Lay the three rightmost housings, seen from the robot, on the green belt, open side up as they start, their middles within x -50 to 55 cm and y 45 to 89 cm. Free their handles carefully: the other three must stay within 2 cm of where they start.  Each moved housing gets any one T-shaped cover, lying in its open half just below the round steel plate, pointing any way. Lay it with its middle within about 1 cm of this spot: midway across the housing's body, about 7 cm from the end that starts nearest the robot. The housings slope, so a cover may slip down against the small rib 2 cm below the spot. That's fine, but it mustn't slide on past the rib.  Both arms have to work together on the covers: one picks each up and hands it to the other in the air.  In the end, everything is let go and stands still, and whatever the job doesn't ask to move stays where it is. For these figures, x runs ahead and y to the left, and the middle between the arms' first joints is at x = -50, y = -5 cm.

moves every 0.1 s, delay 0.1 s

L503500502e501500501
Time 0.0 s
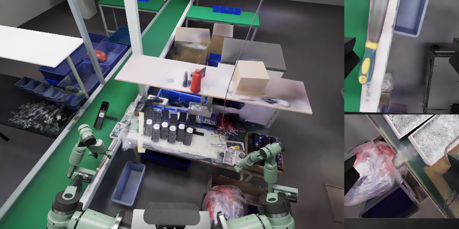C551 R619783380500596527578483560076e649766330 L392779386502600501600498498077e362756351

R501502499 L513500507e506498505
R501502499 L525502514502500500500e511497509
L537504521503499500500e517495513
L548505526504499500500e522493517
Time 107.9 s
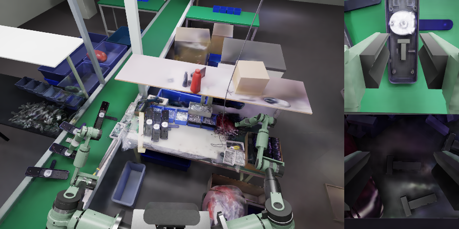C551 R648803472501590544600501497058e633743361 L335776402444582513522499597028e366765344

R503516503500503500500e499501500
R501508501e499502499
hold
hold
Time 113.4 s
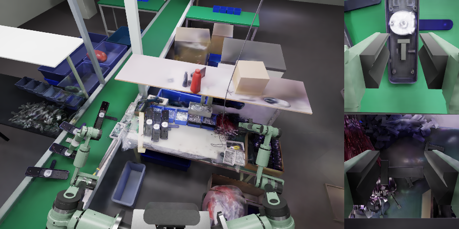C551 R643779457507576565598506483042e633764342 L335776402444582513522499597028e366765344

R443504446491505539490e491514486
R440495435489504542490e489516483
R445488430488503540490e489516482
R457484432488501533490e490514483
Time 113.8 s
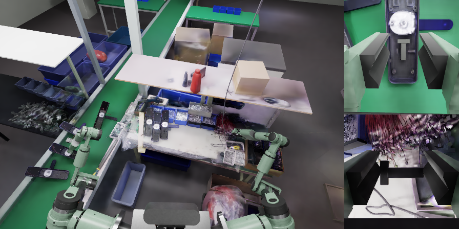C551 R619778434467576556579555472042e630770337 L335776402444582513522499597028e366765344

R471486442490500524490e493511486
R484491464494500514490e496507490
R494497486498500505490e498503495
R499499497
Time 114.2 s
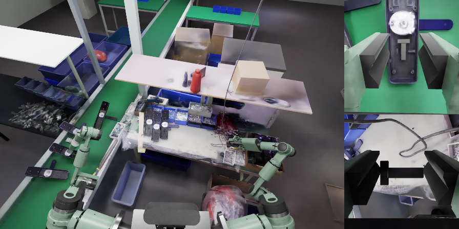C551 R608773414445568548559573465042e627774332 L335776402444582513522499597028e366765344

hold
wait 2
R484499503499499505490e492501501
R443495509497496518490e471503505
R394485513492492533490e444503508
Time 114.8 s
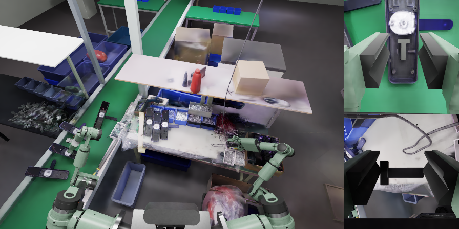C551 R602773415439564547553577464042e622774332 L335776402444582513522499597028e366765344

R356468509487489543490e424500509
R337449499482486548490e412494504
R403465495489491529490e447495501
R409459488487490527490e449491497
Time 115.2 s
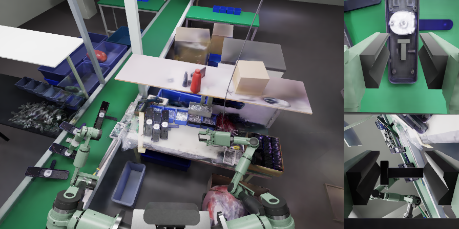C551 R547759419407524526510588453042e594773335 L335776402444582513522499597028e366765344

R386442480479486535490e435485495
R389439471480483532490e436483492
R435460480487489519490e461487494
R476483492495496507490e485495497
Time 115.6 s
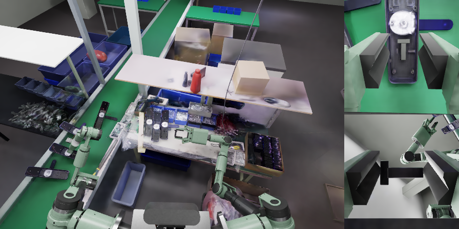C551 R507739412401487507486572432042e573769334 L335776402444582513522499597028e366765344

R495496499
hold
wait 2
L506502505500503499500e502501500
L524508519500512496500e509503501
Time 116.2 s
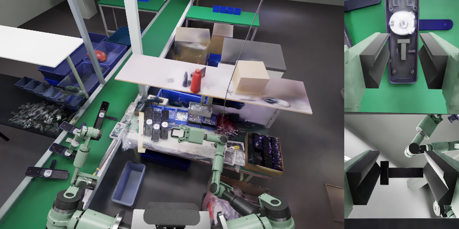C551 R503736411401484505485570430042e569767333 L335776402444582513522499597028e366765344

L551514536501524491500e519507502
L580517548503535488500e528510502
L609514553505543485500e535511502
L635505550508549483500e541511502
